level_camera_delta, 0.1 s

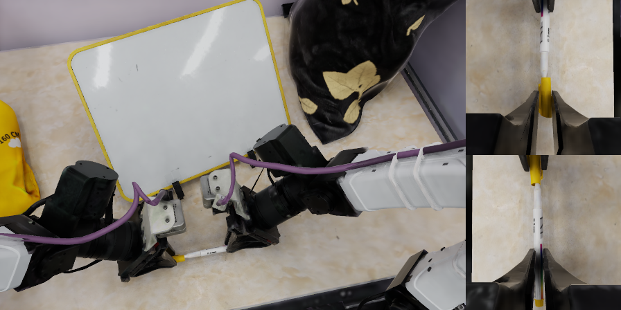R -3 670 286, -77 60 -20, -20 7 98, 9. L -99 670 264, 78 60 16, 22 -3 -98, 13. Camera 717, 0 82 57, 100 0 0

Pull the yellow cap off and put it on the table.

R513501503503500500491 L476503495499500502487
